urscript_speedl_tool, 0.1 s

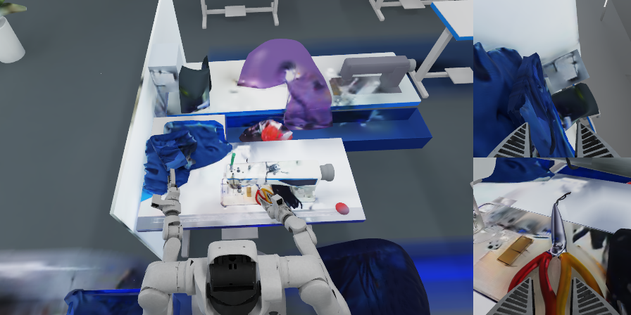R 122 1398 632, -38 58 72, 89 0 46, 41. L -374 1272 714, -17 15 97, 38 -90 21, 49. Camera 1415, -2 84 54, 100 2 0

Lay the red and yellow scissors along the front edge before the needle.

speedl(in_tool([0.006, -0.001, 0.005, 0.04, -0.02, 0.01]), a=5) # right
rq_move(255) # right
speedl(in_tool([0.000, 0.000, 0.000, 0.00, 0.00, 0.00]), a=5) # left
rq_move(149) # left
